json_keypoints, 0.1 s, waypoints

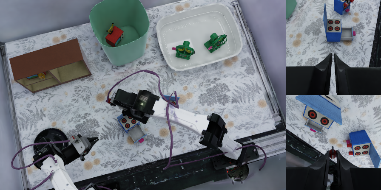R 250 32 151, 6 12 -99, 77 -64 -3, 14. L 214 236 162, 31 -91 -29, -95 -32 0, 4. Camera 57 88 1387, 22 -6 -97, -27 -96 0
{"right": {"points": [242.0, 18.3, 270.2, 236.7, 43.4, 151.8, 262.8, 21.5, 150.8]}, "left": {"points": [176.4, 344.3, 196.5, 202.3, 231.8, 161.7, 224.8, 239.5, 161.7]}}

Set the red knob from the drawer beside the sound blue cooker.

{"right": {"points": [260.6, 7.9, 273.4, 264.4, 28.7, 154.8, 274.8, 11.6, 153.9]}, "left": {"points": [175.9, 344.4, 195.6, 202.5, 231.8, 161.5, 224.5, 239.4, 161.5]}}
